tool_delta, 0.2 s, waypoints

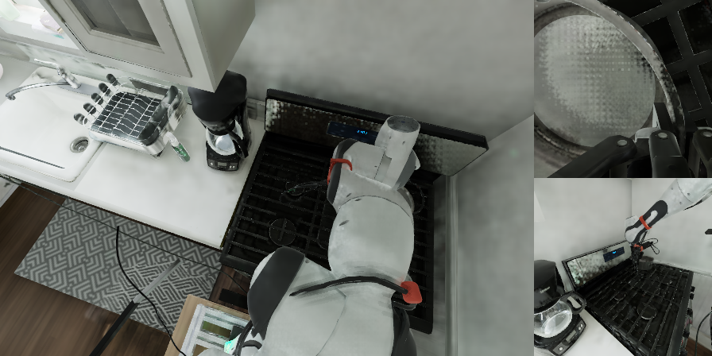R 368 770 279, 16 98 -13, -73 21 65, 7. Camera 902, -1 92 40, 100 1 0

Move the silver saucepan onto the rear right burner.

R478492509500501502493
